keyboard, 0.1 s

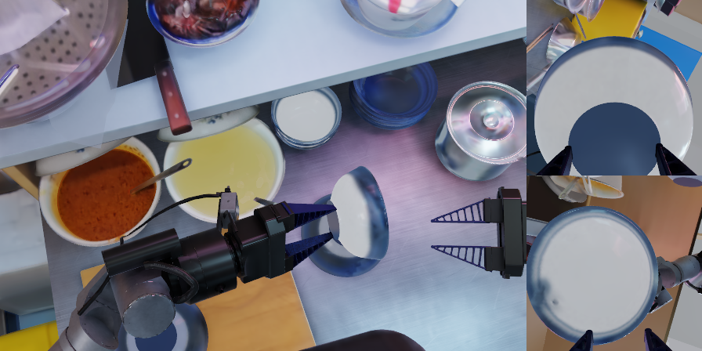R 248 779 219, -96 27 9, -2 27 -96, 35. L 93 789 239, 89 18 41, -2 -90 44, 55. Camera 1084, 0 93 37, 100 0 0

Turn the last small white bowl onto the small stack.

R> a8 k1 j4 L> d4 r4 w3 l2 x24
